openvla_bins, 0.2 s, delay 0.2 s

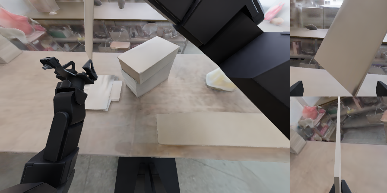R -160 -360 251, -63 -48 60, 73 -11 67, 2. L -274 -144 351, -7 -92 39, 100 -8 0, 75. Base. Camera 526, 0 -50 -86

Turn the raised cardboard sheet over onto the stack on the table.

128 128 129 128 129 128 0 151 118 113 116 79 116 194 128 128 128
